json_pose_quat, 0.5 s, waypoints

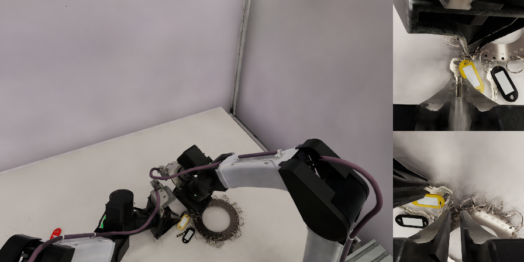R 343 -173 31, 38 25 -89, 55 -84 -1, 14. L 346 -121 23, 9 -94 -33, -99 -10 2, 6. Camera -33 0 714, 67 -33 -66, -44 -90 0
{"right": {"position": [0.343, -0.173, 0.031], "rotation": [0.069, -0.932, -0.277, -0.224], "gripper": 0.014}, "left": {"position": [0.346, -0.121, 0.023], "rotation": [0.394, 0.610, -0.541, 0.423], "gripper": 0.006}}

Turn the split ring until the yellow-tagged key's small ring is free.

{"right": {"position": [0.342, -0.173, 0.033], "rotation": [0.072, -0.931, -0.280, -0.224]}, "left": {"gripper": 0.000}}
